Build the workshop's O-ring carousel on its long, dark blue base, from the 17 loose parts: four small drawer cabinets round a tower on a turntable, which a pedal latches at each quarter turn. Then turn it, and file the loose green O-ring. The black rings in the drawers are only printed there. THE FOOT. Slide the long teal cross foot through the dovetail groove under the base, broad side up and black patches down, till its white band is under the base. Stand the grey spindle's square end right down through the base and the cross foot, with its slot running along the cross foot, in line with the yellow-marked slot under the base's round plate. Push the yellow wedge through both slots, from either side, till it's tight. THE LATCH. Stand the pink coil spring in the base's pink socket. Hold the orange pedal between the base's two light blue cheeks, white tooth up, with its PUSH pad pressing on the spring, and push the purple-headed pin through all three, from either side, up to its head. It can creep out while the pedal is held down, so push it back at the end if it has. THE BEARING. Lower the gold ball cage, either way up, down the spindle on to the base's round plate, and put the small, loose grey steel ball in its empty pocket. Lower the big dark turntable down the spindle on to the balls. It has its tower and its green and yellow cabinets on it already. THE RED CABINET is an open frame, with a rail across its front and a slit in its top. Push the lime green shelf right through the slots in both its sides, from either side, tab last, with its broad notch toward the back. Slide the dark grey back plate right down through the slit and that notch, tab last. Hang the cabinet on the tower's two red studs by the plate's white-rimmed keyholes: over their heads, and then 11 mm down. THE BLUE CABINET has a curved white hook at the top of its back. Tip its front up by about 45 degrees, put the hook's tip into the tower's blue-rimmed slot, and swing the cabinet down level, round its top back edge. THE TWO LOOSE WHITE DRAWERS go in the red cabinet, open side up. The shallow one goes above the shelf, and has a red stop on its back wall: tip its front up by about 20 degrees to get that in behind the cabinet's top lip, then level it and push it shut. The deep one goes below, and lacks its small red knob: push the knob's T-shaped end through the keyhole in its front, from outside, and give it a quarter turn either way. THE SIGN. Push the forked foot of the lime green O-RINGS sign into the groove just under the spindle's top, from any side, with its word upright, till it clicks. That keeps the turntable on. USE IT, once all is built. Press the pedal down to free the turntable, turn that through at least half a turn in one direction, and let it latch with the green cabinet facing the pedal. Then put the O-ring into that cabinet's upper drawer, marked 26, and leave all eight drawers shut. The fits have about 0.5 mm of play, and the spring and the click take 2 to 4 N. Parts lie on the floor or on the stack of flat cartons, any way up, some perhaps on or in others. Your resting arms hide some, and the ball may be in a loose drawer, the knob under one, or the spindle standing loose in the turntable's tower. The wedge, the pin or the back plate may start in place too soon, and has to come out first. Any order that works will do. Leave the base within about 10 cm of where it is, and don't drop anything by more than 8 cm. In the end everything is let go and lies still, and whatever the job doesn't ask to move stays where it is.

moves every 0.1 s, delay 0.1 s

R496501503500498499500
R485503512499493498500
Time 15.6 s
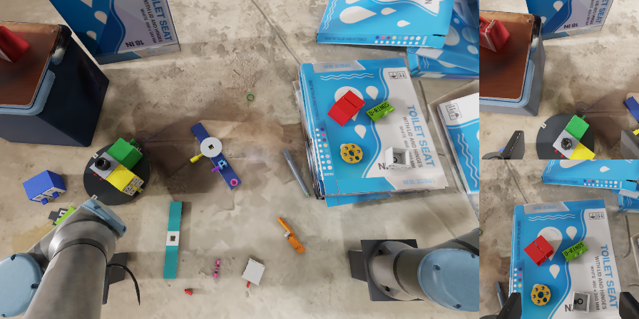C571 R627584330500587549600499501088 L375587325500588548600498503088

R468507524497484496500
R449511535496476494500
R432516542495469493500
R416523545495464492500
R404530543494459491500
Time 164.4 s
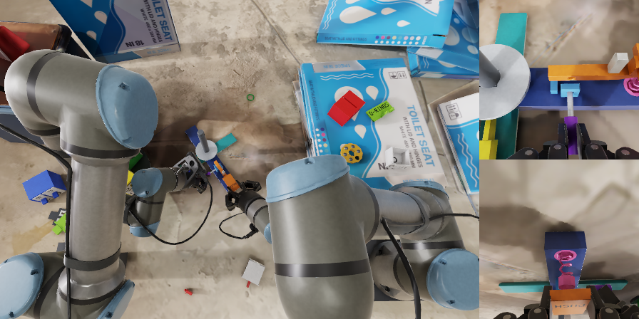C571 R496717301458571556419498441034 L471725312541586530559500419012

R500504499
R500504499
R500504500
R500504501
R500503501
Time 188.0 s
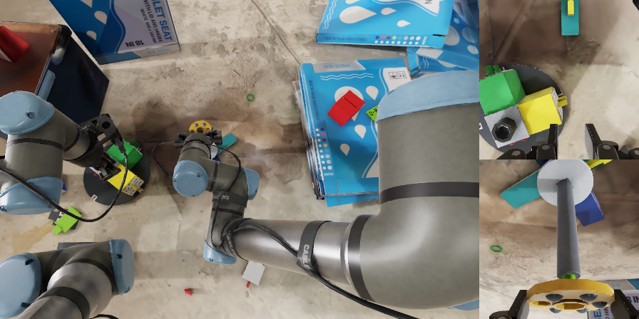C571 R469683340493571570401500490076 L413667302502600501558500418028

R500503500
R500504500
R500503500
R500503500
R500503500
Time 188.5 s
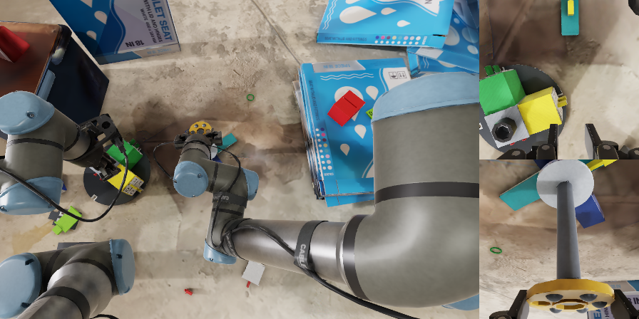C571 R469684340493571570401500490076 L413667302502600501558500418028

R500503500
R500503500
R500503500
R500504500
R500504500
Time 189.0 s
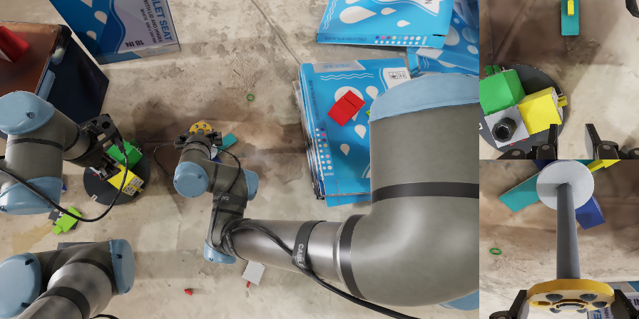C571 R469685340493571570401500490076 L413667302502600501558500418028

R500503500
hold
hold
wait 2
R500506500
R500512500
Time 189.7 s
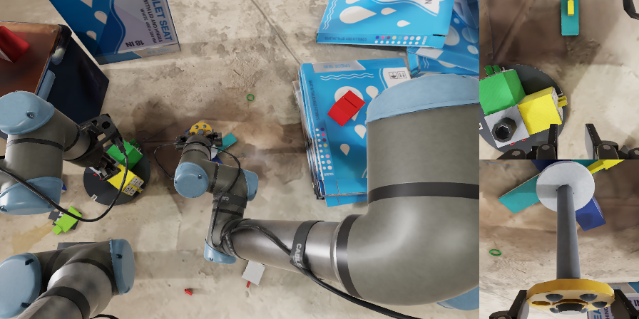C571 R469686340493571570401500490076 L413667302502600501558500418028

R500516500
R501515500
R501515500
R500516500
R500516500
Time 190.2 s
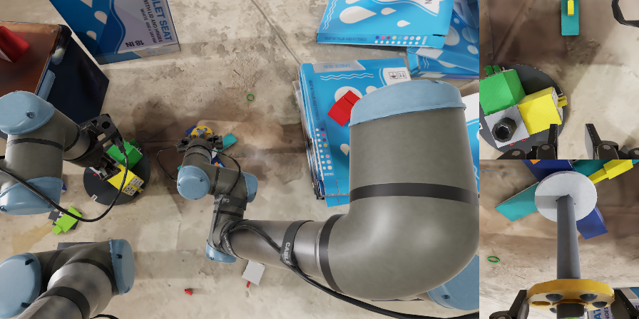C571 R469694340493571570401500490076 L413667302502600501558500418028

R500515500
R500515500
R500516500
R500516500
R500515500
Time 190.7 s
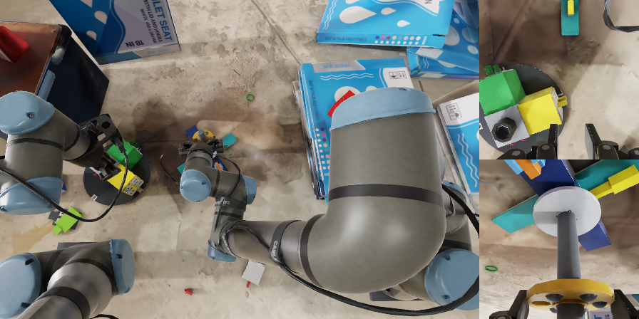C571 R470701340493571570401500490076 L413667302502600501558500418028

R499515500
R499515500
R500516500
R500515500
R500515500
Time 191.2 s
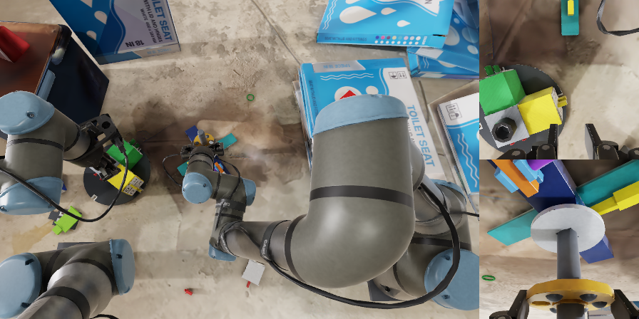C571 R470708340493571570401500490076 L413667302502600501558500418028

R500514500
R500510500
R499509500
R499509500
R499510500
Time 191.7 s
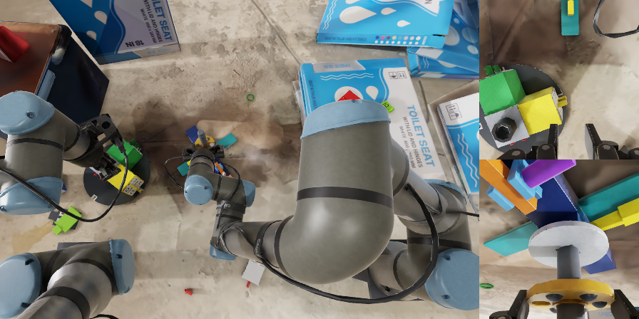C571 R469712340493571570401500490076 L413667302502600501558500418028

R500509500
R500508500
R500508500
R499507500
R499505500
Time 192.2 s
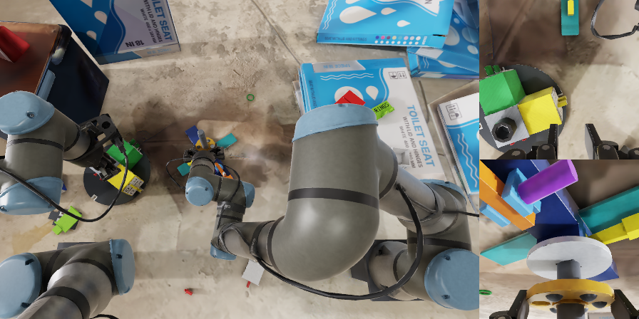C571 R470717340493571570401500490076 L413667302502600501558500418028

R500504500
R500504500
R500505500
R499504500
R499504500
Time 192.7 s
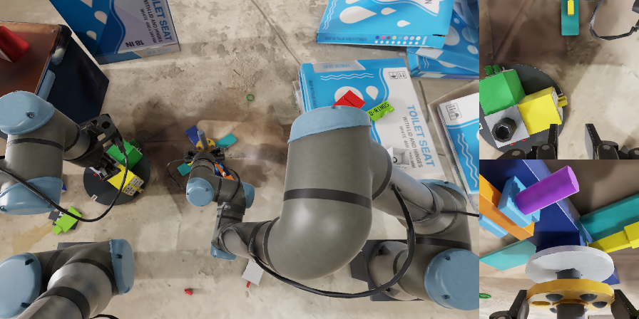C571 R470719340493571570401500490076 L413667302502600501558500418028

R500503500
R500503500
hold
R500502500
R499502500
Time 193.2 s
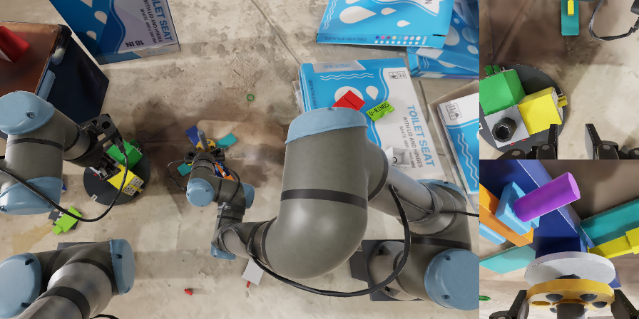C571 R470720340493571570401500490076 L413667302502600501558500418028

R499503500
R500503500
R500503500
R500503500
R500503500
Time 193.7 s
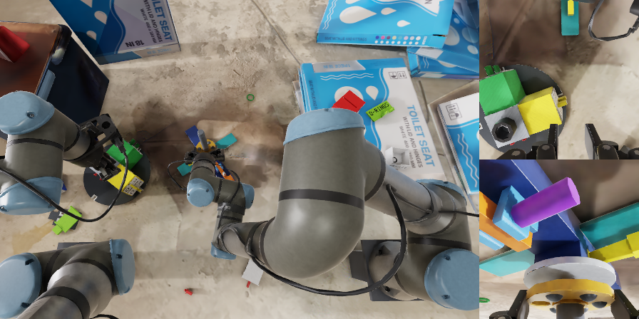C571 R470721340493571570401500490076 L413667302502600501558500418028

R499502500
R499502500
R500502500
hold
hold
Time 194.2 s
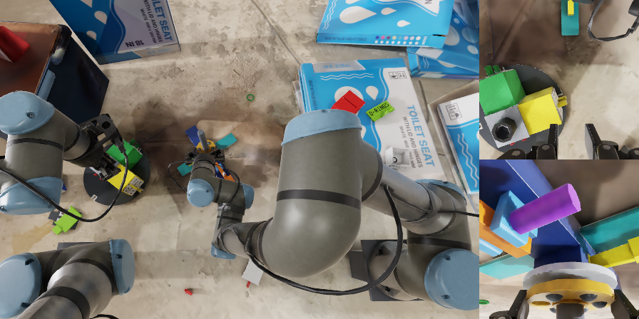C571 R469722340493571570401500490076 L413667302502600501558500418028

hold
hold
R500500500500500500514
R500500500500500500512
R500500500500500500512
R500499500500500500508
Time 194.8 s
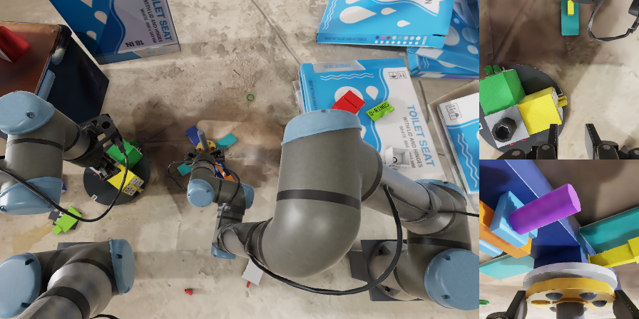C571 R469722340493571570401500490083 L413667302502600501558500418028

R502484485
R505469469500499499500
R517456466497497495500
R530457476494495491500
R543460488491493488500
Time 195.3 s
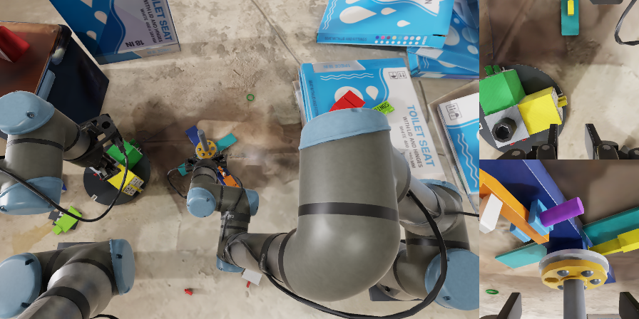C571 R474712331494572569401504487087 L413667302502600501558500418028

R548463494490492487500
R551465499490492485500
R551465499490492485500
R551465498490492485500
R551464498490492485500
